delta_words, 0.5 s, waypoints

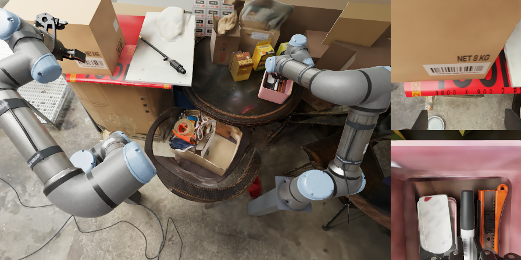R 537 1039 860, 3 100 -2, 94 -3 -34, 15. L -474 643 630, 3 88 48, 100 2 -9, 88. Camera 1081, 2 90 44, 100 -2 0

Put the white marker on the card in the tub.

R right 2 tipaway 0 open 10
